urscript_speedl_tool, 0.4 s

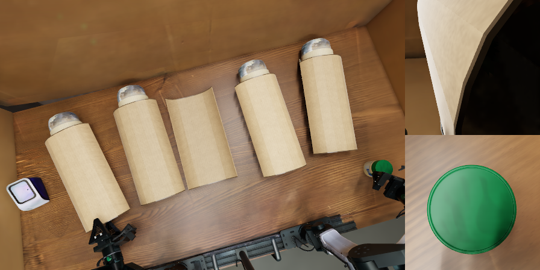R 662 910 -12, 15 87 47, 95 1 -32, 101. L -354 935 -168, -45 29 85, 18 95 -24, 73. Camera 1034, 0 99 16, 100 0 0

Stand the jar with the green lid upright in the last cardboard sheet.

speedl(in_tool([0.000, 0.000, 0.000, 0.00, 0.00, 0.00]), a=5) # right
rq_move(4) # right
speedl(in_tool([0.011, -0.095, -0.084, -0.07, 0.01, -0.10]), a=5) # left
rq_move(72) # left
